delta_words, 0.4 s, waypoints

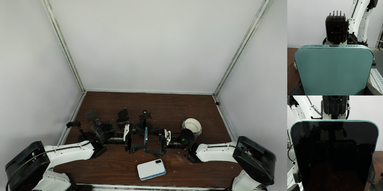R 31 654 313, -100 -3 4, 4 0 100, 88. L 16 629 313, 100 3 -1, -1 -4 -100, 71. Camera 876, 1 72 69, 100 -2 0

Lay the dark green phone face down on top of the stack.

R right 16 down 6 near 2 tipnear 1 tipright 1 L up 4 tipaway 1 close 14
